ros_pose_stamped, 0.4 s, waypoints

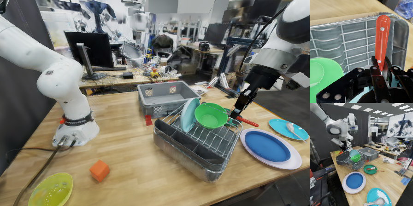R 443 201 262, -8 37 -93, -41 84 37, 13. Camera 187 577 536, 80 -24 -55, -27 -96 2
pose: {position: {x: 0.4428, y: 0.2012, z: 0.2620}, orientation: {x: -0.211, y: 0.958, z: 0.191, w: 0.001}}
gripper: {position: 0.0134}

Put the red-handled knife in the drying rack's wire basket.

pose: {position: {x: 0.4691, y: 0.2771, z: 0.2583}, orientation: {x: -0.238, y: 0.942, z: 0.235, w: 0.003}}
gripper: {position: 0.0000}
